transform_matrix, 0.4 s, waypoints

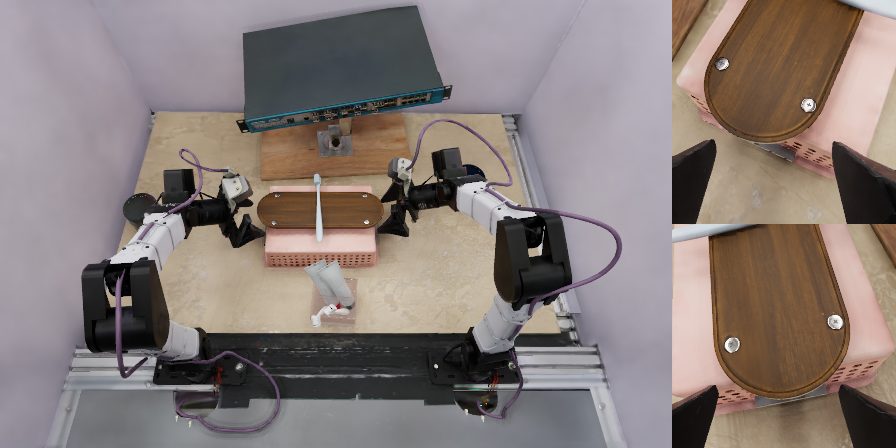R 345 -111 108, 10 88 -46, 98 -16 -9, 88. L 325 199 123, 37 -81 -45, -91 -42 1, 88. Camera -160 17 970, 48 -1 -88, 0 -100 1
right matrix: 0.157 0.982 0.103 0.345 0.440 -0.163 0.883 -0.111 0.884 -0.093 -0.458 0.108; gripper: 0.088
left matrix: 0.196 -0.906 0.374 0.325 -0.404 -0.423 -0.811 0.199 0.894 0.008 -0.449 0.123; gripper: 0.088

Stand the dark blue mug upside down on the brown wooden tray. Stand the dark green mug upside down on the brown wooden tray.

right matrix: 0.087 0.989 0.124 0.355 0.425 -0.149 0.893 -0.125 0.901 -0.025 -0.433 0.150
left matrix: 0.183 -0.917 0.354 0.314 -0.394 -0.398 -0.828 0.210 0.901 0.012 -0.434 0.156
